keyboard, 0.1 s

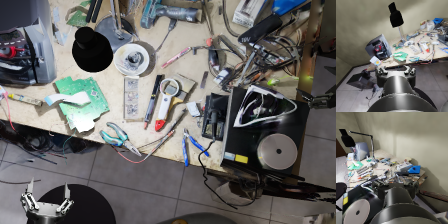R 388 1073 407, -51 58 64, 79 1 61, 103. L -315 1118 132, -13 52 84, 91 40 -11, 84. Camera 1318, 0 96 28, 100 0 0

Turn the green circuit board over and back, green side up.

L> d3 f9 w7 i1 e2 j4 x12
